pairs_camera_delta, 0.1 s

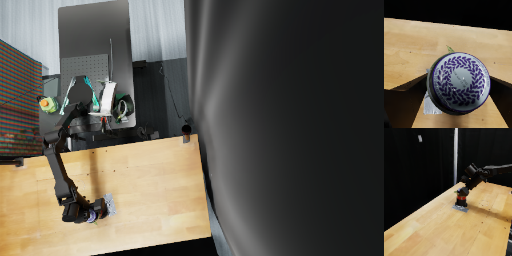R -525 455 1088, 16 72 67, -97 26 -5, 79. Camera 1259, 0 -16 -99

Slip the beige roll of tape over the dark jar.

position x=+1 y=+3 z=+17 rotation rx=+0.2 ry=-0.1 rz=+0.0 grip=-41
